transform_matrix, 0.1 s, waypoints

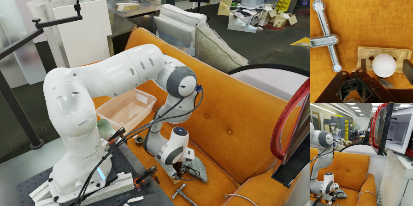R 385 -56 21, -4 -1 -100, 1 100 -1, 60. Camera -60 -482 1030, 46 63 -63, 81 -59 0
matrix: -0.999 0.008 -0.043 0.385 0.009 1.000 -0.006 -0.056 0.043 -0.006 -0.999 0.021; gripper: 0.060

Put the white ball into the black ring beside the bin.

matrix: -0.999 0.003 -0.038 0.385 0.004 1.000 -0.019 -0.056 0.038 -0.019 -0.999 0.022; gripper: 0.007
